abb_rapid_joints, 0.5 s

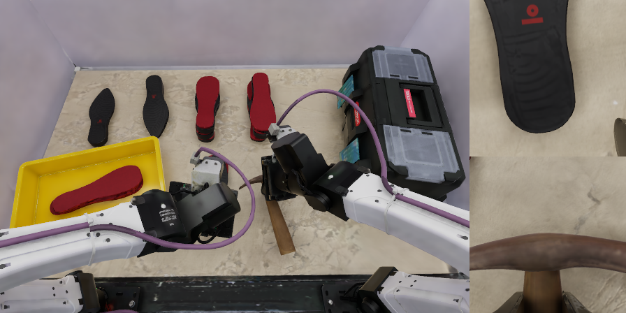R joints 39 79 45 -19 3 25, 250 -94 84, 49 33 -81, 28 -94 -21, 23. L joints -64 83 52 -36 -27 -49, 179 59 85, 54 -11 -83, -17 -99 2, 90. Camera 0 -7 694, 49 -1 -87, -1 -100 0
T_ROB_R: MoveAbsJ [39.2,79.2,44.6,-19.0,3.1,25.2], vmax, fine, tool0;
T_ROB_R: g_MoveTo 22.6;
T_ROB_L: MoveAbsJ [-63.9,83.1,51.6,-36.0,-27.0,-49.3], vmax, fine, tool0;
T_ROB_L: g_MoveTo 89.6;

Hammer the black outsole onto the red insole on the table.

T_ROB_R: MoveAbsJ [41.2,82.5,39.1,-17.1,14.2,23.7], vmax, fine, tool0;
T_ROB_R: g_MoveTo 0.0;
T_ROB_L: MoveAbsJ [-64.9,86.0,54.5,-39.1,-31.7,-56.0], vmax, fine, tool0;
T_ROB_L: g_MoveTo 90.4;
